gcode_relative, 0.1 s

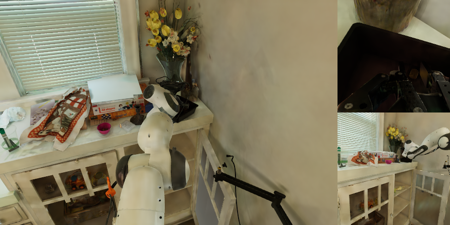R 680 -666 26, 18 -76 -62, -92 -36 18, 29. Camera -123 -2 718, 67 -46 -58, -57 -82 0

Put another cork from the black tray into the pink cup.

G91 G1 X-0.1 Y-0.1 Z-1.0 A0.0 B0.0 C0.0 S29.3
